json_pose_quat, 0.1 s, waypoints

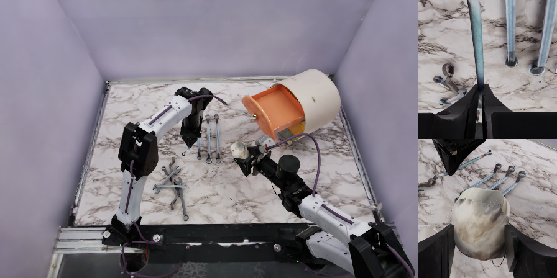R 276 -75 168, 67 74 -11, 74 -67 2, 54. L 357 129 82, 7 10 -99, -4 -99 -11, 8. Camera -150 -16 954, 52 7 -85, 9 -100 -3
{"right": {"position": [0.276, -0.075, 0.168], "rotation": [0.265, -0.677, -0.309, -0.613], "gripper": 0.054}, "left": {"position": [0.357, 0.129, 0.082], "rotation": [0.053, -0.998, 0.022, -0.034], "gripper": 0.008}}

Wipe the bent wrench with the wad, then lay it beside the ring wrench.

{"right": {"position": [0.266, -0.077, 0.138], "rotation": [0.260, -0.714, -0.341, -0.554], "gripper": 0.049}, "left": {"position": [0.375, 0.139, 0.025], "rotation": [0.123, -0.989, -0.077, -0.019], "gripper": 0.000}}
